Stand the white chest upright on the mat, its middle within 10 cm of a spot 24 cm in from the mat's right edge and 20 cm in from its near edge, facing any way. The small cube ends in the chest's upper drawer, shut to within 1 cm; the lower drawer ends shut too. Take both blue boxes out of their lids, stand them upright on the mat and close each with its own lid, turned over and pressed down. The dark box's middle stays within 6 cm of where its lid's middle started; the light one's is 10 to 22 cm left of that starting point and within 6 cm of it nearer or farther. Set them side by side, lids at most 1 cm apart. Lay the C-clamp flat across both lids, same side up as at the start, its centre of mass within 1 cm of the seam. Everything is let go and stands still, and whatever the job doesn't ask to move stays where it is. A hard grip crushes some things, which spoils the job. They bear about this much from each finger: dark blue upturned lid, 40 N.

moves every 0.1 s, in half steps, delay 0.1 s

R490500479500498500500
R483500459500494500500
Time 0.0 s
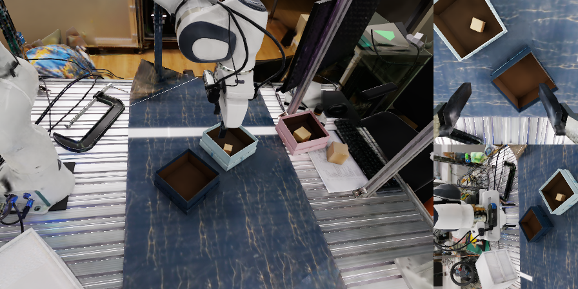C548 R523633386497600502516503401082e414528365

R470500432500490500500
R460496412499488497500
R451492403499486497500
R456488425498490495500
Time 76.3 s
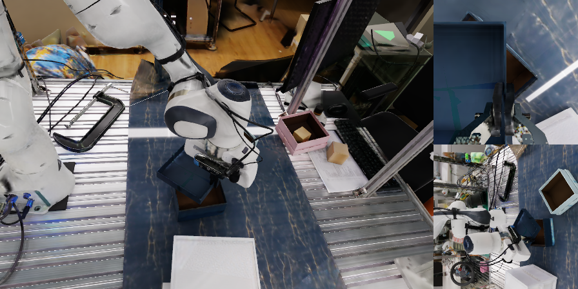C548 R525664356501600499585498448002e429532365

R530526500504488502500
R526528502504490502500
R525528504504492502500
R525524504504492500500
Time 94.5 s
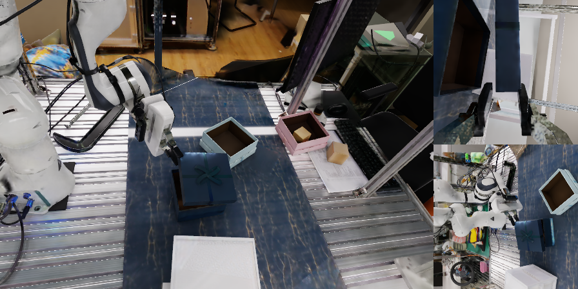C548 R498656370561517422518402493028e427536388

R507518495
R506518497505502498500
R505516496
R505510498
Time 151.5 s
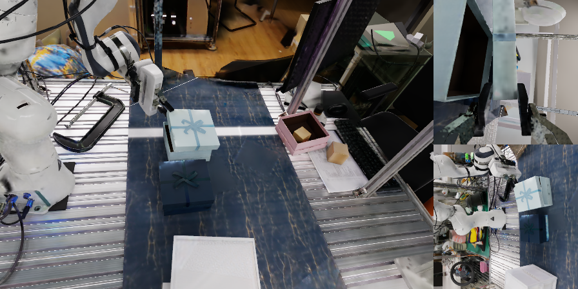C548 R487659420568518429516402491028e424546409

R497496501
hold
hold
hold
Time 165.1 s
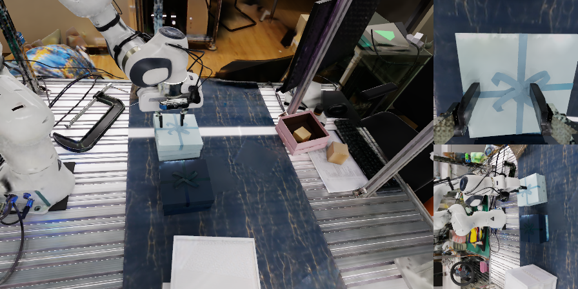C548 R487670417500600500596500526059e416529369

R509542505
R508542506
R508542506
R507540508
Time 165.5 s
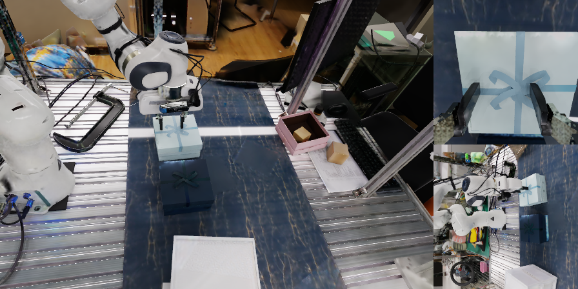C548 R487673417500600500597500526059e417529371

R506536510
R504540509
R504544509
R503542508
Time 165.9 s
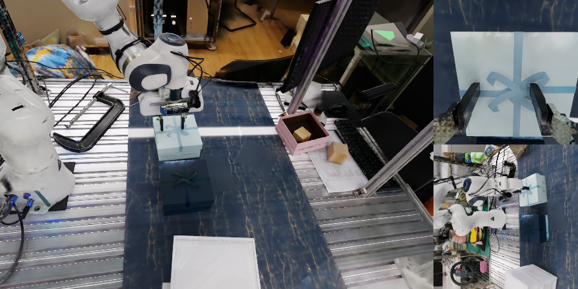C548 R488673417500600501597499526059e418530372

R502542505
R502542505
R502542505
R502542505
R502542505
R502542505495498502500
R502542505495498502500
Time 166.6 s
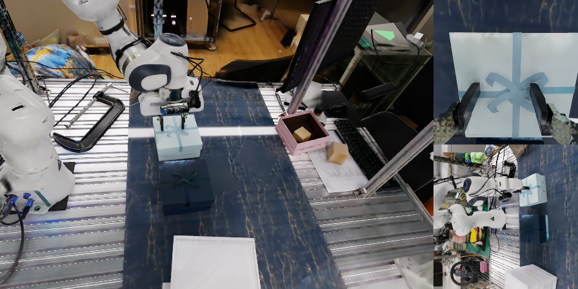C548 R488673417501600502597499526059e418530373

R500542504493498501500
R500542504493498501500
R500542504493498501500
R500520504493498501500
R500498504493498501500
R499470520493498501500
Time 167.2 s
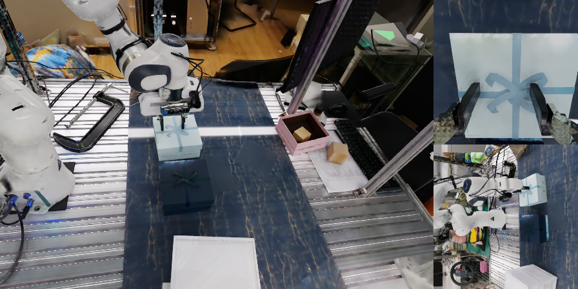C548 R488673418500600503597499526059e418530372

R495442536493500501500
R493444566494502499522
R490456589496502498522
R489476596496502498511
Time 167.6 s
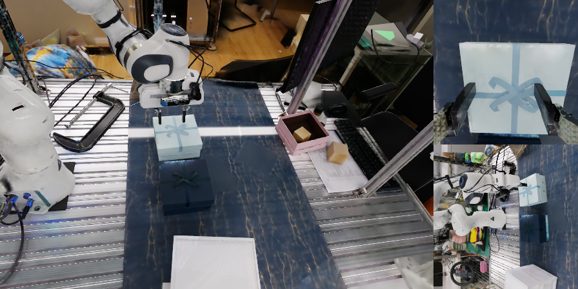C548 R487667422499600501596500527075e416529370

R489506596495502497500
R490528596494504499500
R497538580493504501500
R504568561493504501500
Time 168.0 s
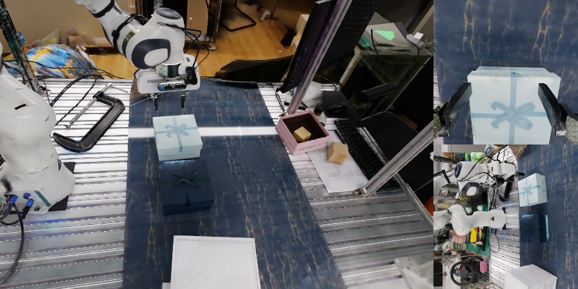C548 R483664435500600502596499528081e415529372

R510590546494506499500
R516600526494506499500
R516602513496504500500
R520580497
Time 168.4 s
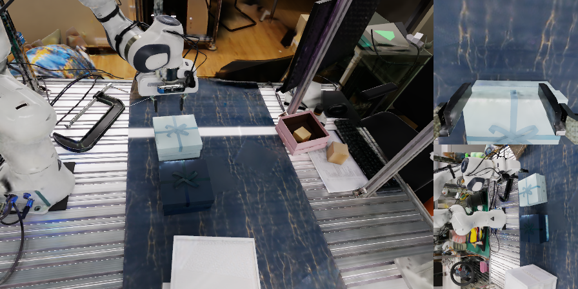C548 R482673439500600501596500527081e419532381

R523556485
R526534475498504499500
R525520473
R520514470501506498500
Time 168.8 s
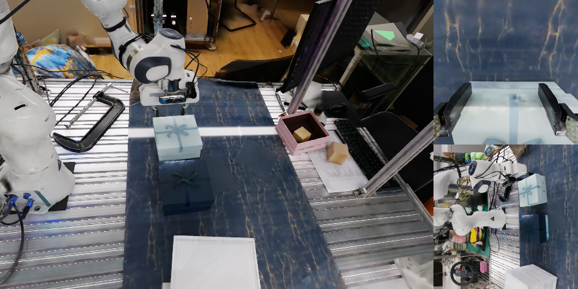C548 R485680435500600499597500526081e423534386

R516514465
R513514462498506499500
R511512461
R507510470
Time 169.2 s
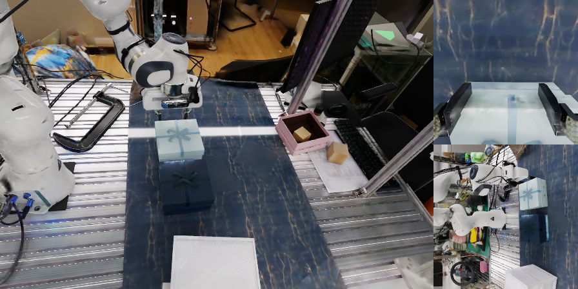C548 R487681430500600499597500523081e424534385

R507508474
R506506476501502498500
R505506478
R504504475
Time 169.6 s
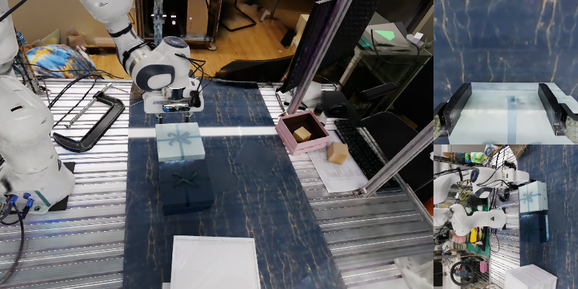C548 R489681426500600499598501522081e424534384

R503504481
R502504483
R502504483501502498500
R501504485
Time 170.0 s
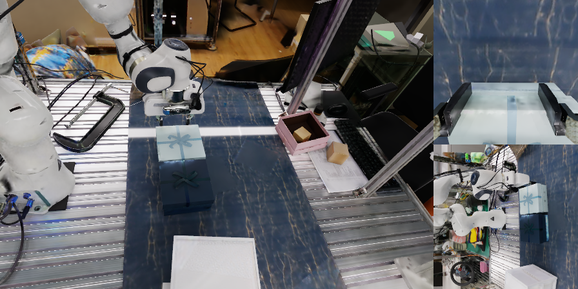C548 R489681424500600499598500521081e425534384

R501504489
R499504493
R498504495
R498504495
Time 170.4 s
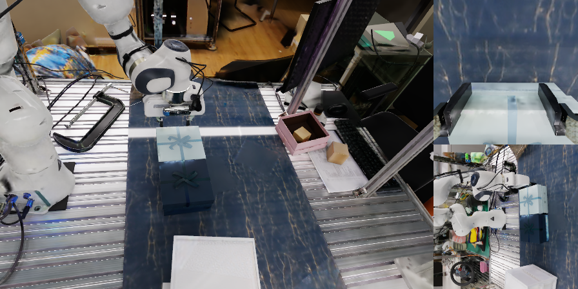C548 R490681423500600499598500520081e425534383

R498504495
R499504497
hold
hold
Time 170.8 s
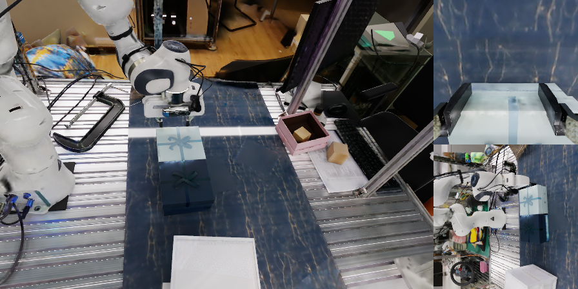C548 R489682422501600499598500520081e424534383

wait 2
R499478506
R498454512
R481424519499504502500
R465398525499508502500
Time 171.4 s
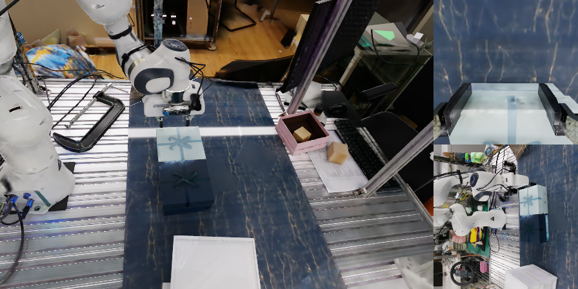C548 R489680423501600500598499521081e423533381

R440408525499516502494
R416430522498522499494
R409458516498522499500
R400482511497522501500
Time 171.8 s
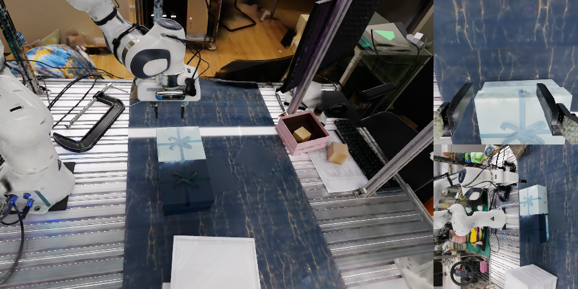C548 R483668426500600501599500514076e414529371

R400494507496524500500
R400498507496526500500
R423496505496520498500
R422494507496520498500
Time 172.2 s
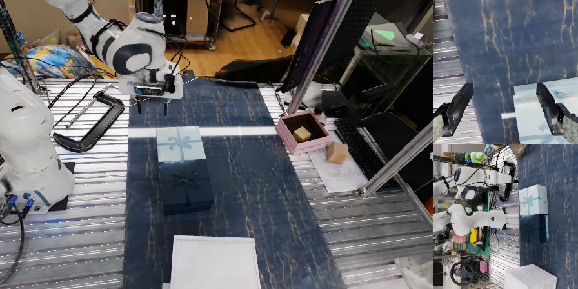C548 R468667428499600500600501503076e408528365

R419492508497522496500
R410494509497526496500
R424494508499520497500
R421492509499522497500
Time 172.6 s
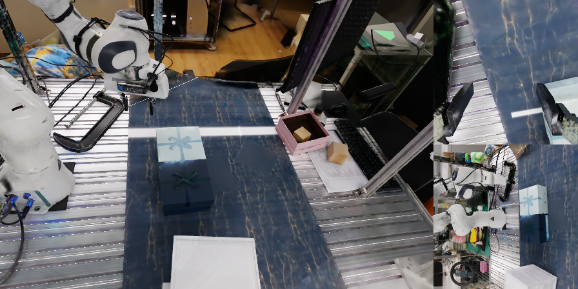C548 R456668428499600499600501493076e403527361

R416492510501524498500
R405494514501528498500
R419494512501522498500
R419500512498520499500
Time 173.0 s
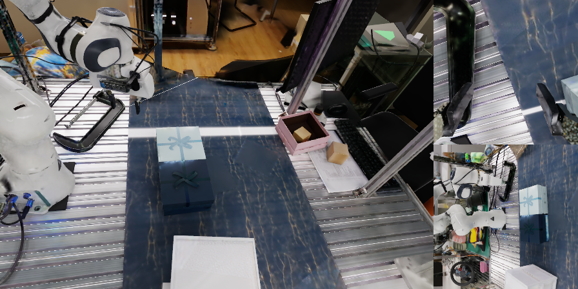C548 R445668429500600499599500483076e399528358

R418508511496522500500
R419512512495522502500
R428522512489516503500
R442528513488512505500
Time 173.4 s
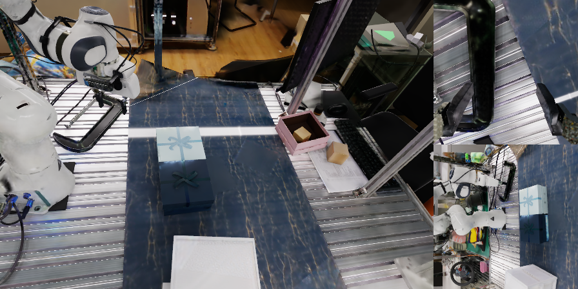C548 R434670429500600497597499475076e396528356

R453532512487510504500
R460536513486510506500
R465534516486508506500
R471530521488506505500
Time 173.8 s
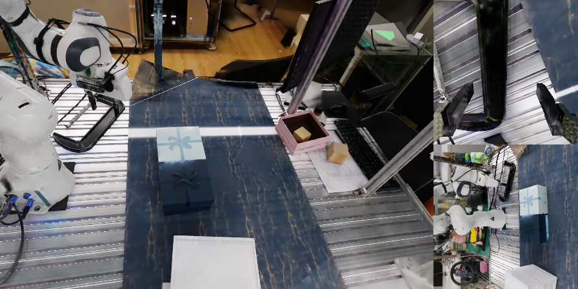C548 R428674428499600492596499472076e397528359

R475526526491506504500
R477524526491506504500
R479524527491506504500
R479524527491504504500
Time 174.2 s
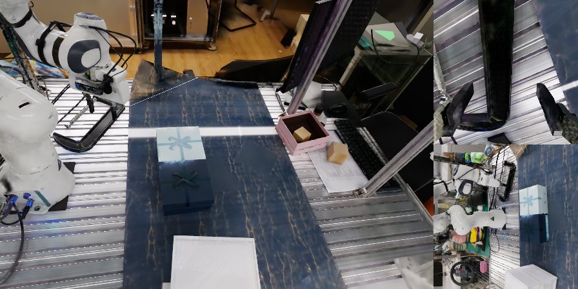C548 R426677427497599488596500471076e399527364

R481522528492504503500
R482518527495504502500
R484512526495504502500
R487508525
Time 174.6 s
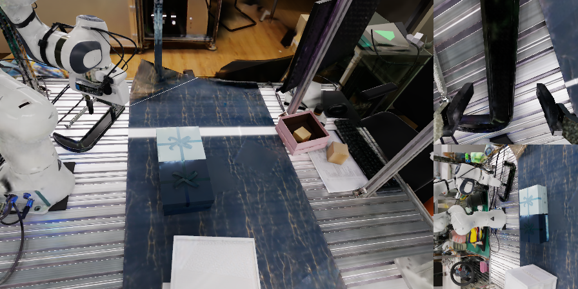C548 R425679428496599486596500471076e400528368

R489506526
R490506524
R490506520
R492506512
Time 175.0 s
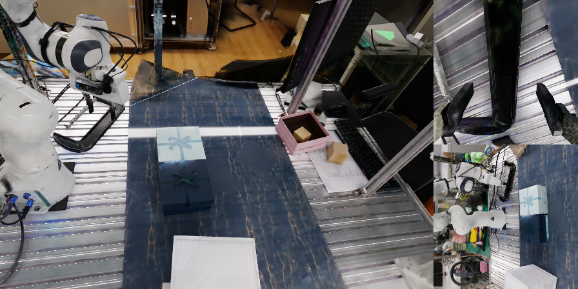C548 R424679430495599486595500470076e401528370

R495504504
hold
R502498496
R502496496
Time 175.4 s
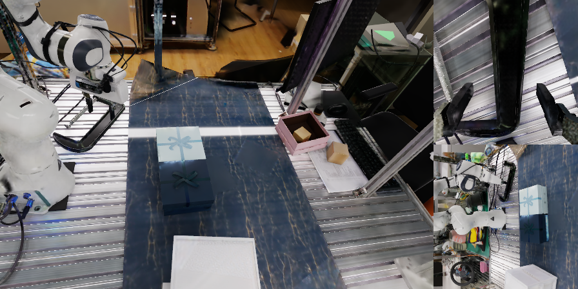C548 R423681431495599484595500470076e403528373

R504496497
R504496497
R504496497
R504496497
R504496497
R504496497
R504496497
R504496497
R504496497
R504496497
R503498495
R503498495
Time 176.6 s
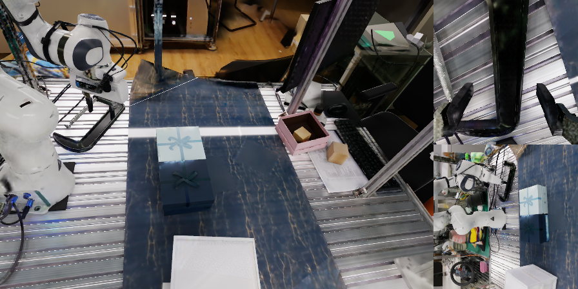C548 R423680431495599484595500470076e402528373

R501500494
R500502496
R500502496
hold
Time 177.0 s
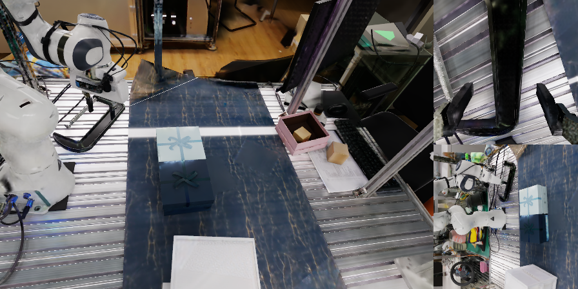C548 R424680431495599484595500470076e402528372

hold
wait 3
R500516500
R500532500
R500552500
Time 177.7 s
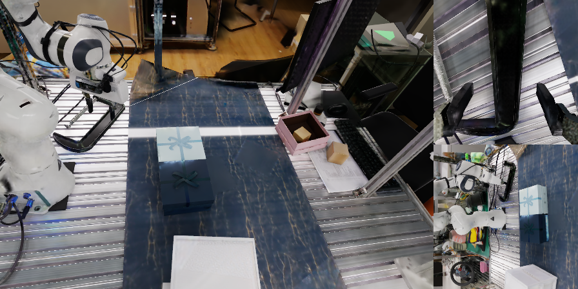C548 R424680430495599484595500470076e402528373

R497572501
R495574504
R493572505
R494554508
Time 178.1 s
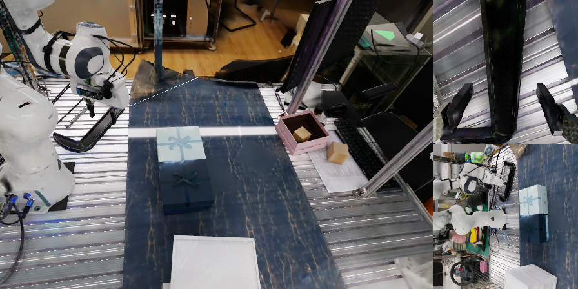C548 R424686429497599485596499471076e405529378

R496538512
R499524515
R501518516
R501516516499504502460
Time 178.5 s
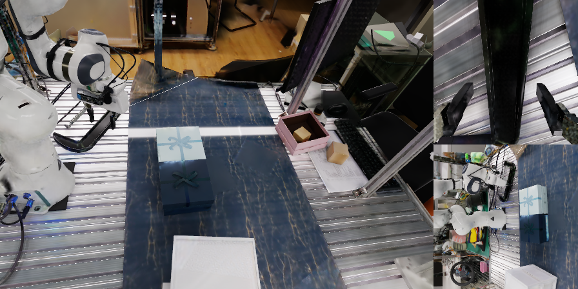C548 R424690429496599485596499471076e408530383

R501516516499504502460
R500516513499502502460
R500514509499502502460
R497508505499502502460e513508523
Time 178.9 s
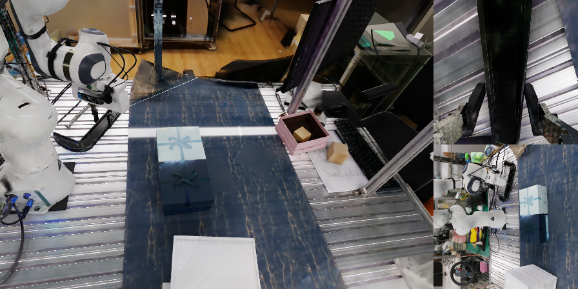C548 R424690430496599485595499470046e409531384

R497508505499502502460
R497496505e498500499
R497484505e489494483
R497454505
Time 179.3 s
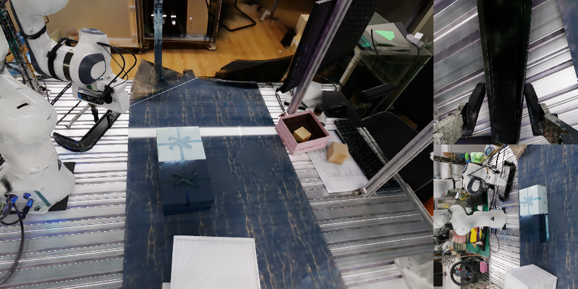C548 R424690430496599485595499470046e409531383

R497426505
R496396507
R496372512
R497356514508494497490
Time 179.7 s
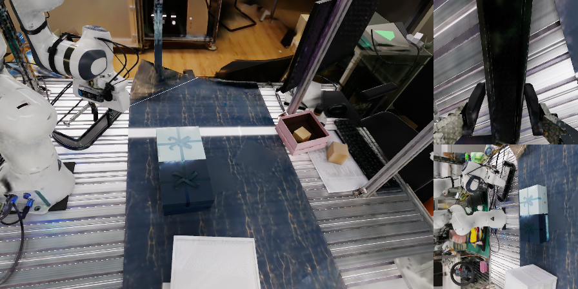C548 R424686428494598480594500467046e406530379

R495350513511494497490
R492366512512494499490
R488386510511496501490
R486416509512496504490
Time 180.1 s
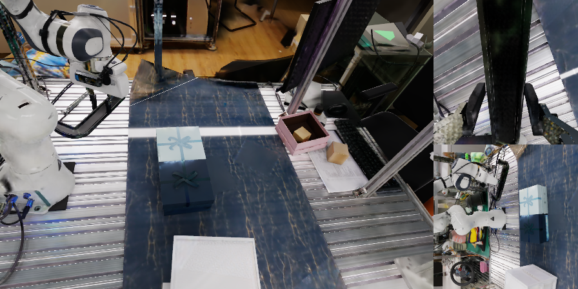C548 R425672429496598480595497468046e398528365

R486440509512496504490
R486456511511496506490
R485462508509496505490
R484462510509496505490
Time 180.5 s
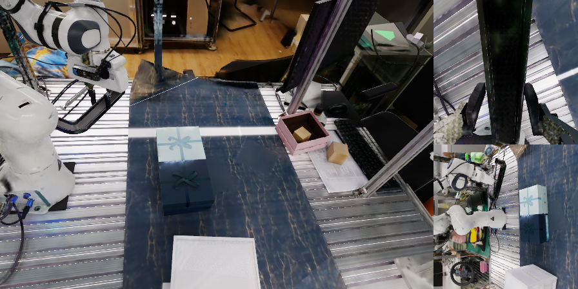C548 R425668429497598481595496468046e395528359

R486460511509496505490
R489460512510496503490
R495462513511498501490
R502468513510498498490
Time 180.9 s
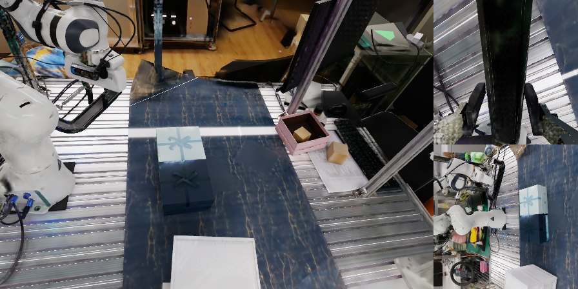C548 R423666429494598481595500469046e394528357

R506476510508500497490
R506486505
R503496504
hold
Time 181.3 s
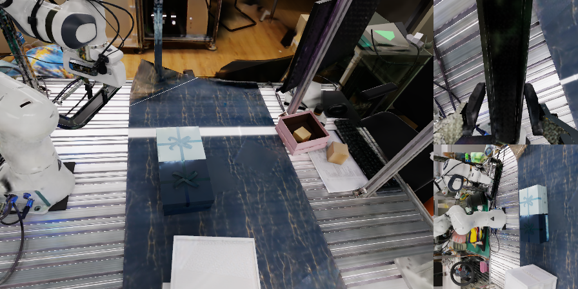C548 R423662430495599485595500470046e392529352

R501506503
R500506504
R502504505
R502504505
R521504495500496500490
R541504485500494500490
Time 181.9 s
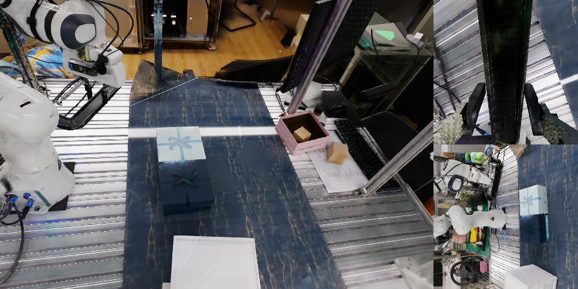C548 R423662430495599485595500470046e392529351

R567504472498490499490
R588504460498486499490
R599504452497484496490
R601504449497484496490
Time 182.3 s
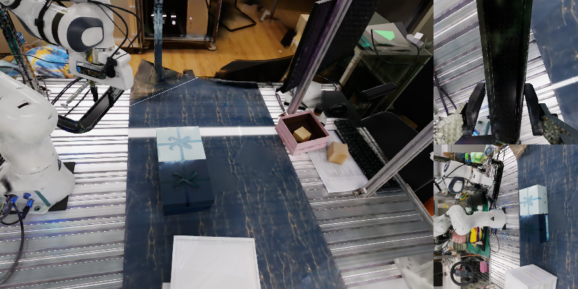C548 R431662426494599485597502474046e392529351

R598504450498484495490
R596504450498484495490
R594504450498482495490
R596506450498482495490
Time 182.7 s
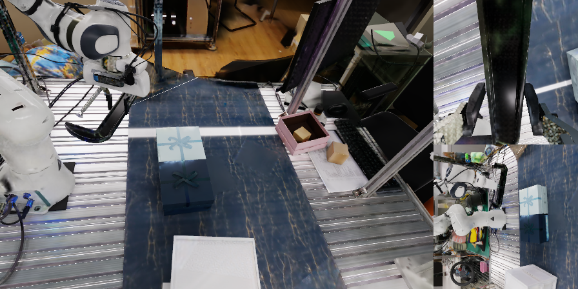C548 R444662419495599485598502481046e393529351

R596506450497482496490
R596506450497482496490
R599506452495482497490
R600504455495482497490
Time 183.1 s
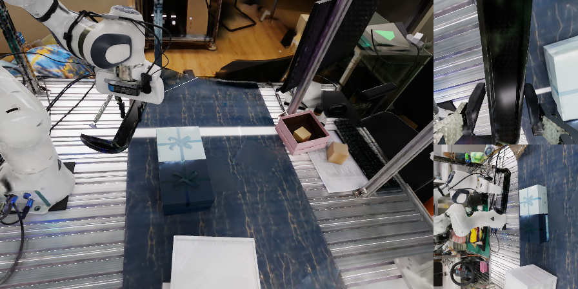C548 R456662412497599486599502489046e394528351

R604504457493482496490
R605504458494482495490
R606506456493482496490
R606506456493482496490
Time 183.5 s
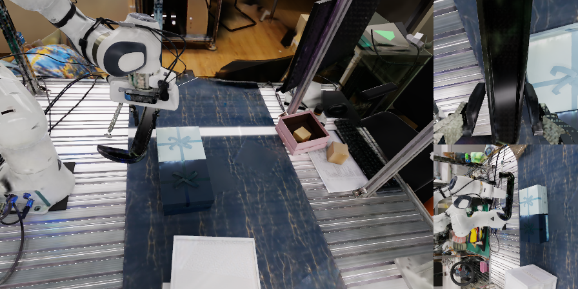C548 R469662405498599486600501496046e398528353

R605506453493482496490
R605506453493482496490
R606506452493480496490
R605506451493480496490
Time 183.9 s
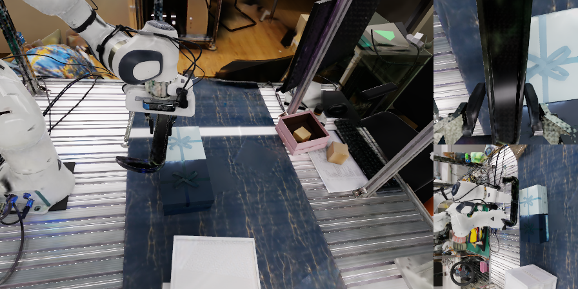C548 R482662399499599487600501503046e404528357

R605506451493480496490
R603508450492480498490
R596508453492482498490
R587510459492484498490
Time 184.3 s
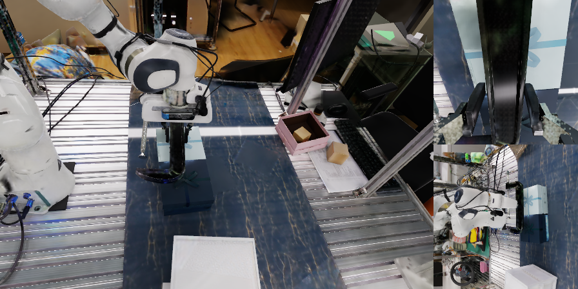C548 R495662392501599487599500511046e410528360

R573510468492486498490
R558514476494488499490
R545518483494490499490
R537518485496492500490
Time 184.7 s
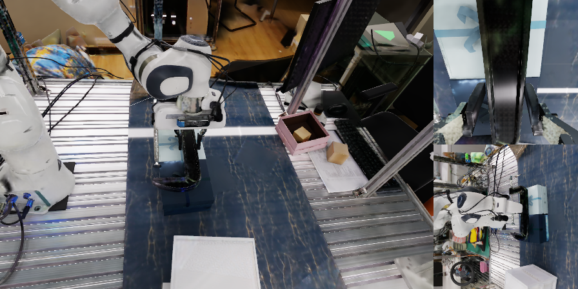C548 R505663387503599486599500517046e415529363

R532518487496494500490
R531516489497494501490
R525514491
R522516491
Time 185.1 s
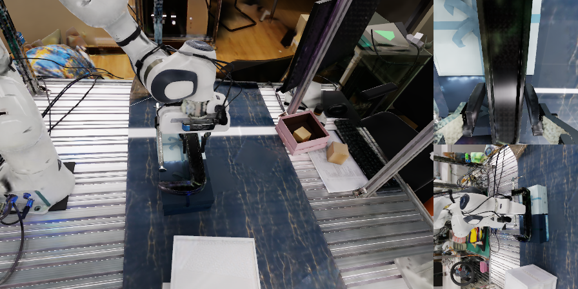C548 R508664386503599485598500519046e419529366

R517520493
R514522494
R512518495
R512514495
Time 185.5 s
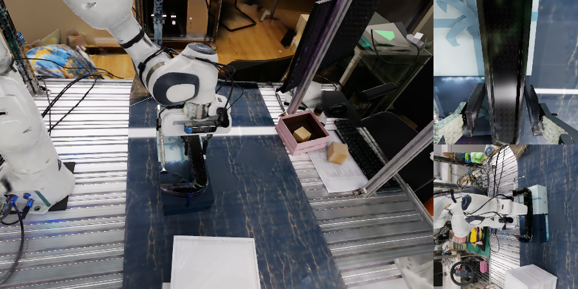C548 R509666385503599485598500519046e420530367

R512510495
R512506495
R511506497
R509506496
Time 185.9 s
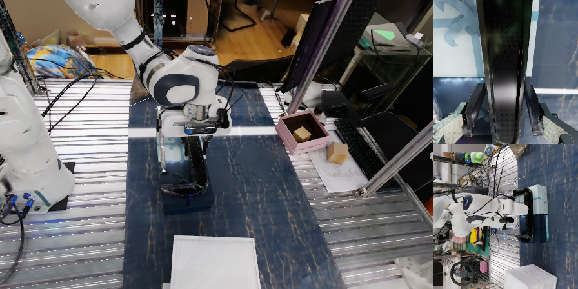C548 R509667385503599485598500519046e421530368

R509506496
R506506497
R503504499
hold
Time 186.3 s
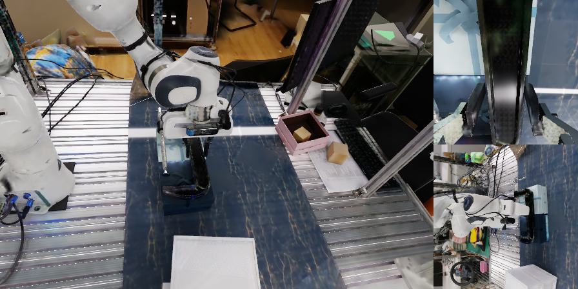C548 R510667384503599485598500520046e422530368

hold
hold
hold
hold
